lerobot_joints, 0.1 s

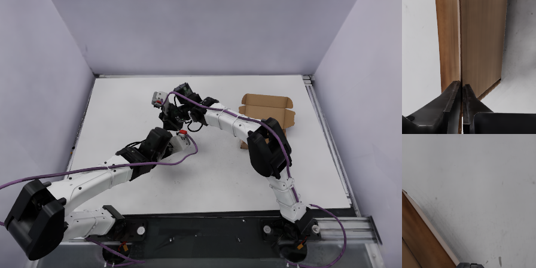R joints 44 130 108 -21 -32 -25, 370 154 119, 9 81 -58, 99 -12 -2, 0. L joints -39 72 39 -18 -22 34, 285 186 109, 70 -7 -71, -66 -45 -60, 1. Camera -110 9 862, 51 0 -86, 0 -100 0
{"right_j1.pos": 43.5, "right_j2.pos": 130.2, "right_j3.pos": 108.4, "right_j4.pos": -21.3, "right_j5.pos": -31.6, "right_j6.pos": -24.5, "right_grip.pos": 0, "left_j1.pos": -38.8, "left_j2.pos": 71.8, "left_j3.pos": 39.1, "left_j4.pos": -17.8, "left_j5.pos": -22.5, "left_j6.pos": 34.2, "left_grip.pos": 1}

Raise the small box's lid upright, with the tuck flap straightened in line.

{"right_j1.pos": 43.7, "right_j2.pos": 125.8, "right_j3.pos": 100.2, "right_j4.pos": -17.6, "right_j5.pos": -31.1, "right_j6.pos": -24.3, "right_grip.pos": 0, "left_j1.pos": -38.8, "left_j2.pos": 72.1, "left_j3.pos": 39.1, "left_j4.pos": -20.1, "left_j5.pos": -22.0, "left_j6.pos": 33.8, "left_grip.pos": 0}
